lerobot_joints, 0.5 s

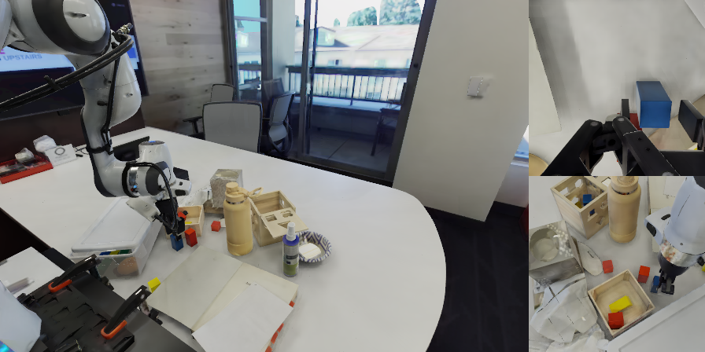R joints 7 44 2 -130 -18 174 34, 475 108 67, 0 0 -100, 16 99 0, 52. Camera 16 -546 658, 77 46 -45, 50 -86 -2
{"j1.pos": 7.4, "j2.pos": 43.5, "j3.pos": 1.9, "j4.pos": -130.3, "j5.pos": -17.5, "j6.pos": 174.1, "j7.pos": 34.1, "grip.pos": 59}

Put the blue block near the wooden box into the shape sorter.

{"j1.pos": 7.8, "j2.pos": 44.9, "j3.pos": 1.7, "j4.pos": -129.1, "j5.pos": -17.6, "j6.pos": 174.4, "j7.pos": 33.9, "grip.pos": 59}
